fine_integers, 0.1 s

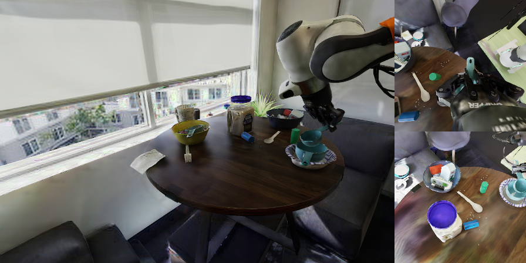R 434 -77 118, -27 -48 -84, -87 50 0, 19. Camera 295 642 374, 68 -63 -37, -70 -71 -7
43368,-7750,11842,13083,-22589,3910,1909

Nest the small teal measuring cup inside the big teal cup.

43318,-7761,10955,13055,-22560,3875,34
